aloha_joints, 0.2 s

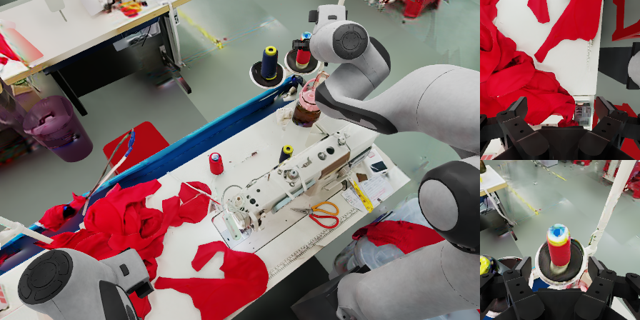R joints -12 -1 -12 -124 -41 168 3, 632 -517 394, 62 -42 -67, -57 -82 -1, 70. L joints 1 -40 0 -154 0 113 45, 324 265 297, -3 1 -100, -100 0 3, 85. Camera 143 91 1037, 40 -28 -88, -57 -82 0
[0.018, -0.701, -0.007, -2.696, 0.006, 1.964, 0.787, 1.00, -0.208, -0.014, -0.209, -2.161, -0.711, 2.929, 0.044, 0.83]

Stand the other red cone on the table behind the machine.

[0.018, -0.701, -0.007, -2.696, 0.006, 1.964, 0.787, 1.00, -0.209, 0.003, -0.209, -2.147, -0.712, 2.930, 0.046, 0.82]
